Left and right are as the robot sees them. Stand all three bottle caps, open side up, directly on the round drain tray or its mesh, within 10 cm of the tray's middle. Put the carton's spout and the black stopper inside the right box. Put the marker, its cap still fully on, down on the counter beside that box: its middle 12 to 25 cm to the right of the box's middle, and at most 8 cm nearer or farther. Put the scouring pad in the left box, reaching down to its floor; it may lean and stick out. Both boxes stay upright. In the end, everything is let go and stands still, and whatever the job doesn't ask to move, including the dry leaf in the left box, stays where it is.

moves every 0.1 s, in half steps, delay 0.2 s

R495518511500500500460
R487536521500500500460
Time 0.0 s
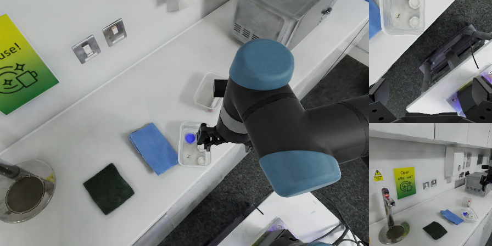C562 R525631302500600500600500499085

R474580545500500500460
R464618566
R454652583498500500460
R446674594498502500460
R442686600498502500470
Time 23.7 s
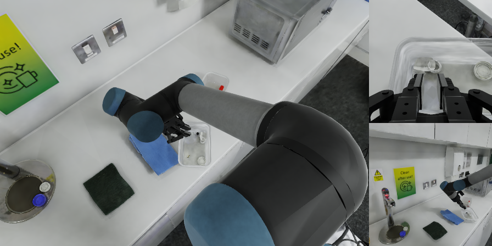C562 R502686340567574506504504400015

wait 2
R520516498500500500511
R540532499500502500511
R573560499500502500511
R597582498500502500511
R587584499
R571580499
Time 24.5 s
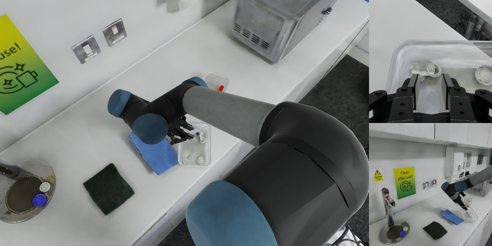C562 R506689340567574505503504400025

R547562498
R529548497
R516532498
R508520497
R506514499
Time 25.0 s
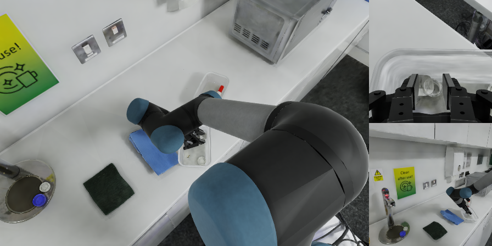C562 R515699339567574505503505400026

R504510498
R502508498
R502508498
R502506498
R502504498
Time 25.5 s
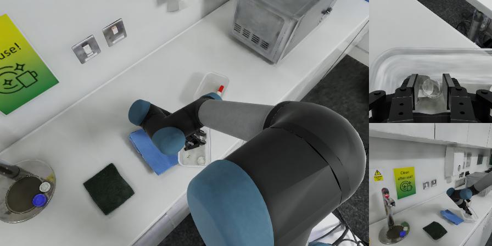C562 R516701339567574505503505400026

hold
hold
hold
hold
R500498502500500500474
R500498502500500500474
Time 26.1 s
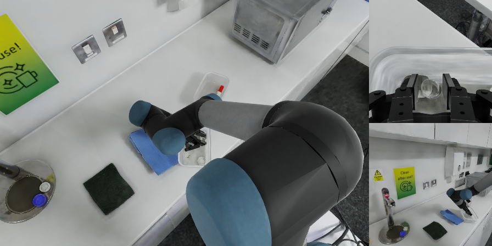C562 R516702339567574505503504400026

R500498502500500500474
hold
R498498500500500500483
R498498500502500502483
R498474500502500502483
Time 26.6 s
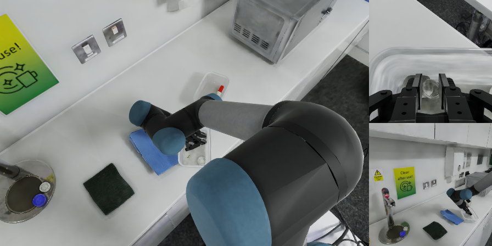C562 R516701339567574505503504400017

R498450502
R501406508
R504368517500502502490
R514370564499506512490
R523384610499510524490
R533420659499516538490
R541450694498522548490
